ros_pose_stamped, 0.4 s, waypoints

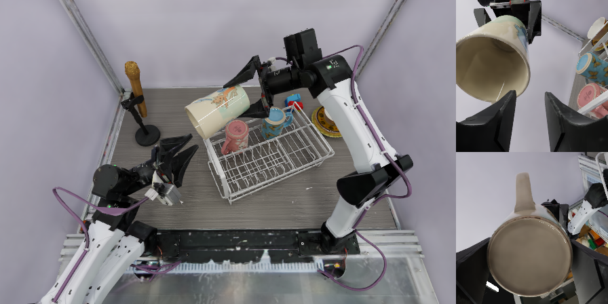R 292 7 414, 6 92 -39, -39 -34 -86, 79. L 194 120 359, 36 -91 21, -32 -33 -89, 34. Camera -113 16 856, 49 2 -87, -1 -100 -2
right_pose: {position: {x: 0.2920, y: 0.0068, z: 0.4136}, orientation: {x: -0.813, y: 0.181, z: 0.087, w: 0.547}}
right_gripper: {position: 0.0791}
left_pose: {position: {x: 0.1938, y: 0.1203, z: 0.3593}, orientation: {x: 0.247, y: -0.579, z: 0.776, w: 0.023}}
left_gripper: {position: 0.0337}

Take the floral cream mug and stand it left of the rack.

right_pose: {position: {x: 0.2932, y: 0.0060, z: 0.4120}, orientation: {x: -0.815, y: 0.185, z: 0.083, w: 0.543}}
right_gripper: {position: 0.0598}
left_pose: {position: {x: 0.1936, y: 0.1202, z: 0.3593}, orientation: {x: 0.246, y: -0.580, z: 0.776, w: 0.022}}
left_gripper: {position: 0.0343}
